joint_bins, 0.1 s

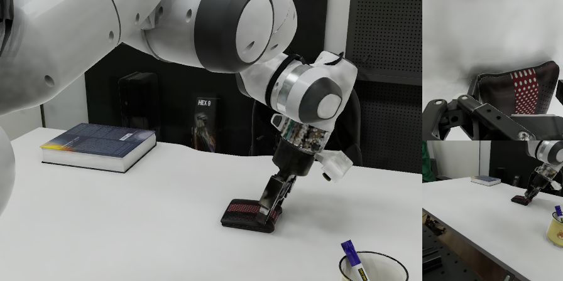R joints -19 66 8 -63 10 113 -106, 684 -113 11, -17 32 -93, -98 4 20, 84. Camera -232 -335 525, 88 33 -35, 35 -94 0

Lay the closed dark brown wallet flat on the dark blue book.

128 128 128 128 128 128 128 255
